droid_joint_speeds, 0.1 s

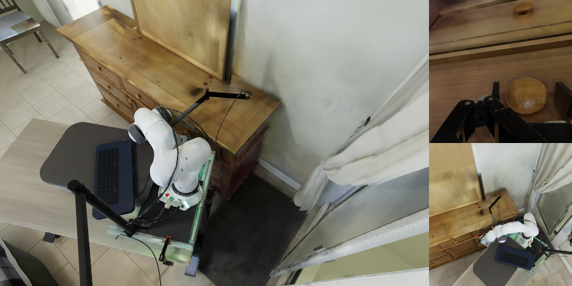R joints 139 93 -8 -75 128 207 -39, 436 143 -396, 29 -36 -88, 67 74 -8, 66. Camera -402 -213 1071, 53 11 -84, 20 -98 0

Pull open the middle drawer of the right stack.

[0.00, 0.00, 0.00, 0.00, 0.00, 0.01, 0.00, 0.71]
